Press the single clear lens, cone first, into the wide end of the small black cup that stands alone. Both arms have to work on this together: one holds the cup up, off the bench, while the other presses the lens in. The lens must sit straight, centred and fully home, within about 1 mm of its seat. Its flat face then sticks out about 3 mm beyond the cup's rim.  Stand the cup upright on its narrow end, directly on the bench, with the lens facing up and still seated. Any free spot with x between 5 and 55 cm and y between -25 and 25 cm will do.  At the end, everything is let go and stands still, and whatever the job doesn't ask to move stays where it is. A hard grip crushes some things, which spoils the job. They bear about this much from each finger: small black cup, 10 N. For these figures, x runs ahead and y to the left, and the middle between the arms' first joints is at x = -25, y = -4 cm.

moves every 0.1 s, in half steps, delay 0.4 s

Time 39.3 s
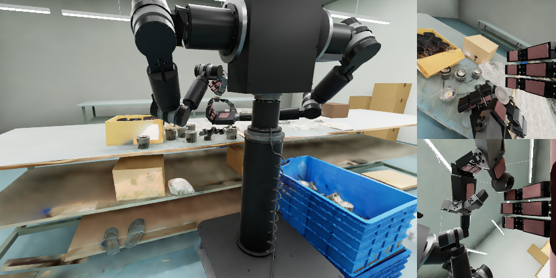C516 R516528587468443575407505464042e653537540 L515515584554580526524515404054e470535472

L498508498
L500502500
hold
hold
hold
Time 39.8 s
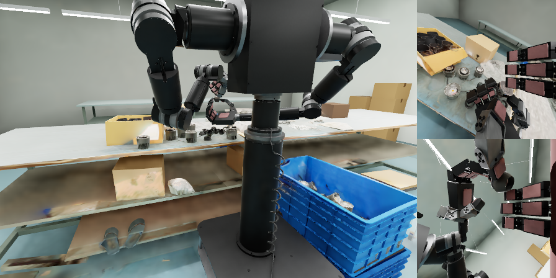C516 R516528587468443575407505464042e653537540 L515517580554580526524515404054e473537467

hold
L502502500
L502502498
L502502496
L502504498
L502504500e518502489
L502504500e520500489
L502504498
L500504500
L500504500
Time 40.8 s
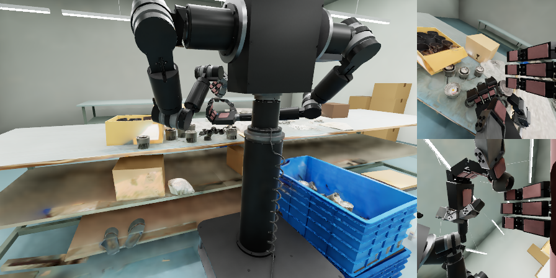C516 R516528587468443575407505464042e653537540 L516518580553580526524515404054e473537466

L500506500
L500506500
L500504500e514500491
L500504500e516500489
L500506498
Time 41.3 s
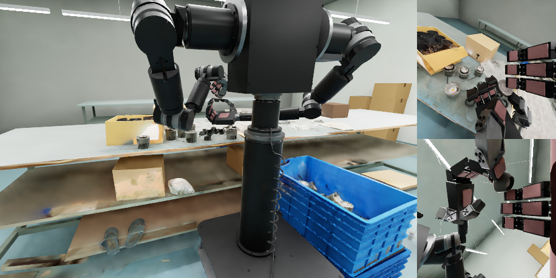C516 R516528587468443575407505464042e653537540 L516519580554580526524515404054e475537464

L500500500
L500500500
hold
hold
hold
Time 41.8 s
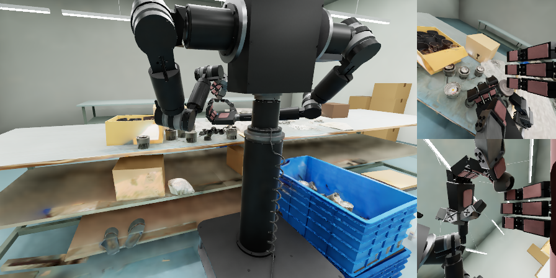C516 R516528587468443575407505464042e653537540 L516520580553580526524515404055e477537463

L500496504500500500506
L500492510500500500506
L499494520
L499498528498500500500
L499506524
L497514518
L497516512
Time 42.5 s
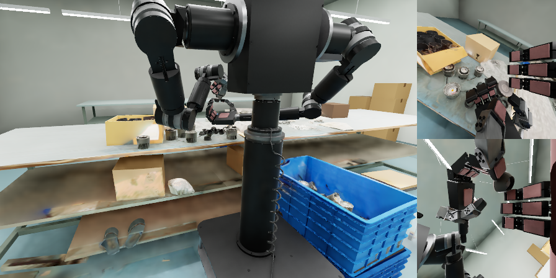C516 R516528587468443575407505464042e653537540 L516519582554580526524515404061e477537465

L498514506
L498508504
L498506504
L498504504
hold
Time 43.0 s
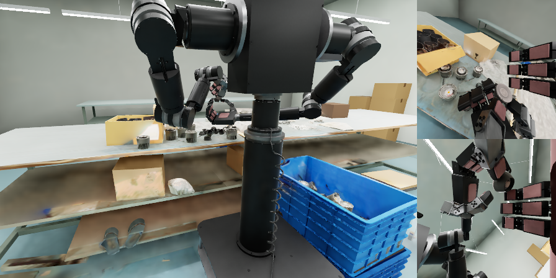C516 R516528587468443575407505464042e653537540 L515522587554581525524514404060e476536468

hold
hold
hold
hold
L498502504490498498506
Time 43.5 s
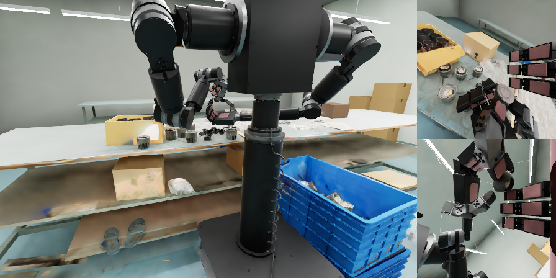C516 R516528587468443575407505464042e653537540 L515523587554581525524514404060e476535469

L498502506480498497506
L500496506480498495500
L500496504480498495500
L500496502488500497500e483486531
L500494502e477498513
L496498502
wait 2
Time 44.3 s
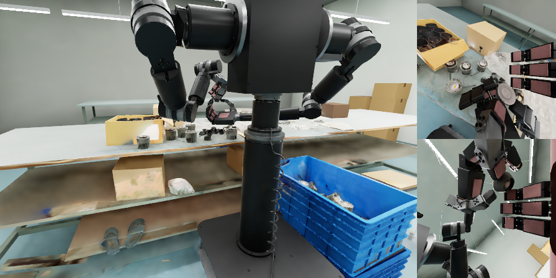C516 R516528587468443575407505464042e653537540 L515524588556582512525496403066e478530476

hold
L498500502500500500472
L498500502500500500472
L496500502
Le476500509
Le476500507
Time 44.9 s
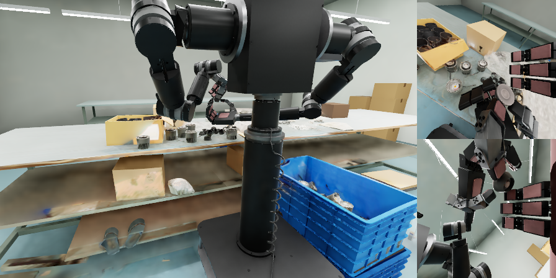C516 R516528586468443575407505464042e653537540 L515523589557582511525496403052e475530478

hold
hold
hold
R500500502500500500520
R500500502500500500520
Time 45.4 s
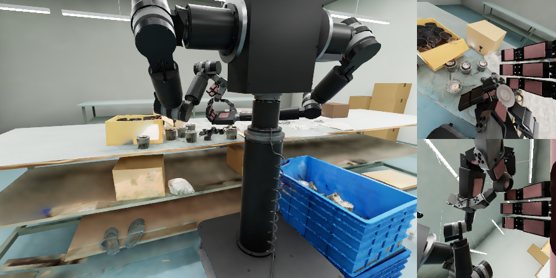C516 R516528586468443575407505464042e653537540 L514523589557582511525495403038e473530479

hold
hold
hold
hold
hold
hold
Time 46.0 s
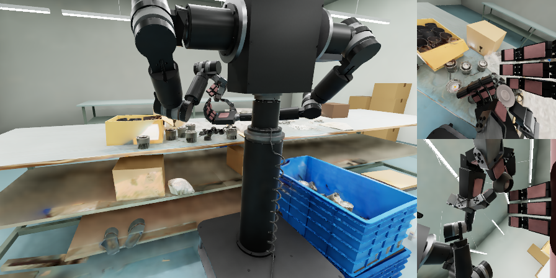C516 R516528587468443575407505464061e653537540 L514523589557582511525496403038e472530479

hold
L500478500
L500456500
R520512501 L469458483
R538524502 L438466465e430504507
R570516507 L436508453504502500500e417530469
R598504510 L440546446508506500500
R615502513504502498500 L484582453508508494500
R623500515506502496500 L525604467510510492500
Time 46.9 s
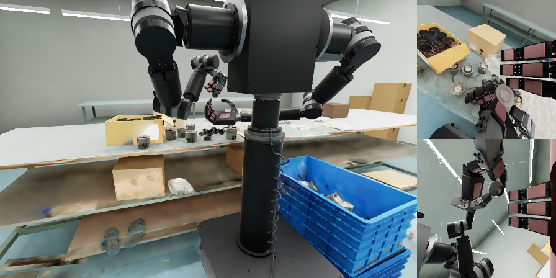C516 R519530587468443575407505464061e657537541 L510516586557581511525495403038e470529480

R625496513520500489500 L539614466510514492500
R622494509533500485500e623460525 L539614466510514494500
R600494508535500485500 L533616475506510496500
R578496507531500483500 L529618481504508496500
R556496502525500487500 L526618491
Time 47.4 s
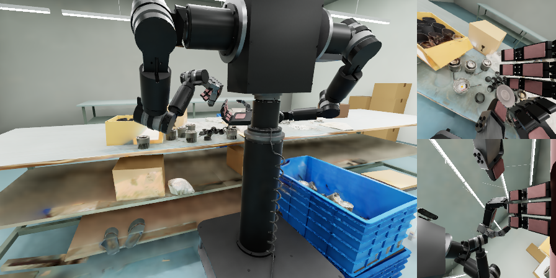C516 R551530589465438570407511464061e686535543 L506535574562577514516506401038e453540460

R544496502520502491500 L518620499
R528498503512502494500 L514602501
R518498503506500496500 L508588502
R508498500 L504568500
L500554498
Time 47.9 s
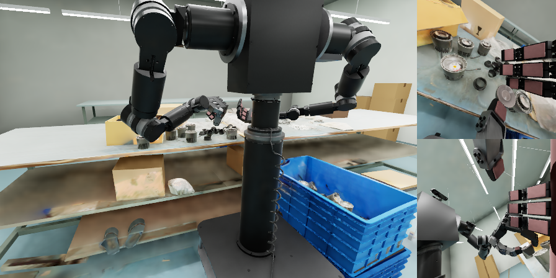C516 R571528590456426551410533471061e707527547 L514567571566574514510510401038e443543448

L500538500
L500526500
L500516500
L500510500
hold
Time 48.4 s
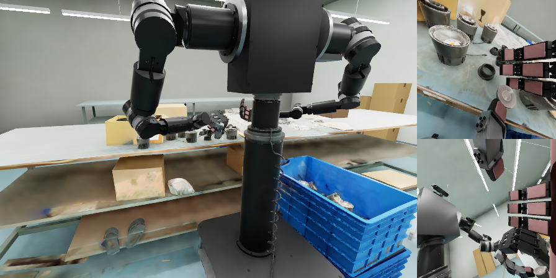C516 R574528591455425549411535472061e710525547 L515584571565574513510509401038e438542452

hold
hold
hold
hold
L500502500
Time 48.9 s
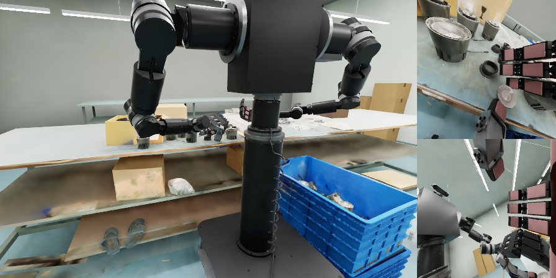C516 R573528591455425549411535472061e710525547 L515587571565575513510509401038e438541454

L500504500
L500506500
L500506500
L500504500
L500504500
L500504500
L500504500498500502500
L500504500
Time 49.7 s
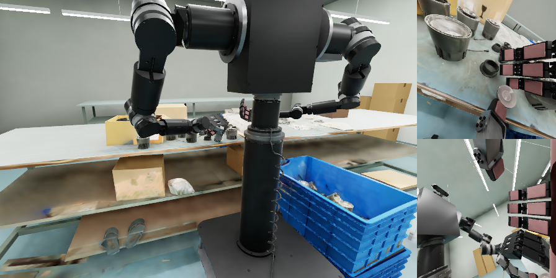C516 R573528591455425549411535472061e710525547 L515588571565575513510509401038e437541454

L500504500
L500506500
L500500500
L500500500
hold
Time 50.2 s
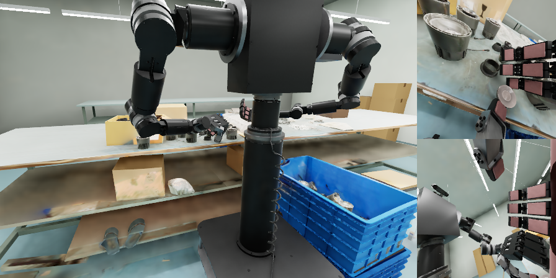C516 R573528591455425549411535472061e710525547 L515589571565575513510508401038e438541455

hold
L500500500500500500529
L500500500500500500529
L500500500500500500507
hold
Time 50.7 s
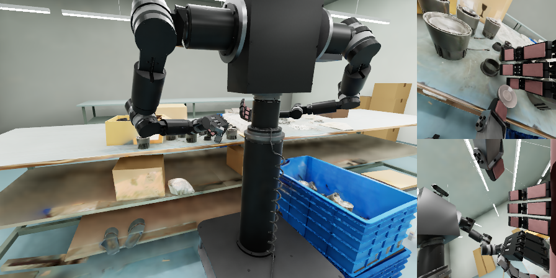C516 R573528591455425549411535472061e710525547 L515589571565575513510508401038e438541455

hold
hold
hold
hold
hold
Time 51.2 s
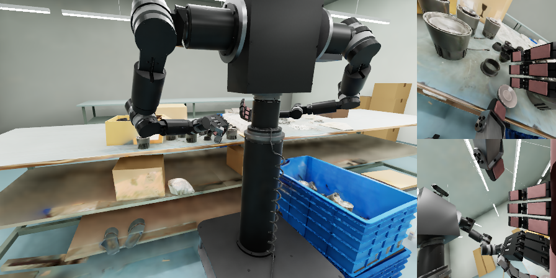C516 R573528591455425549411535472061e710525547 L515589571565575513510508401066e438541454

L500500498
L500500494
L500488496
L500474498
L500458498
L500446498
L505444482
L511444468
L512456461
L512470461
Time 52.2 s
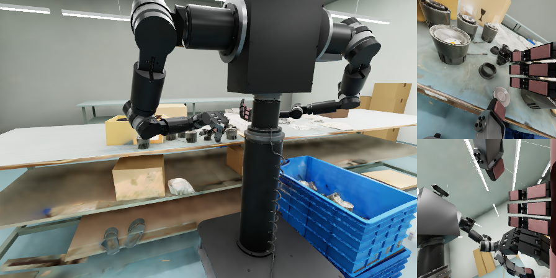C516 R573528591455425549411535472061e710525547 L515582570565575512509508401066e440542450

L511480470
L509484476
L505488484
L504492490
L502496496
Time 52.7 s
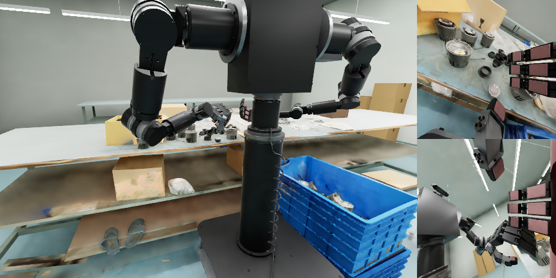C516 R573528591455425549411535472061e710525547 L518570562565575513510508401066e447545440

hold
hold
hold
hold
hold
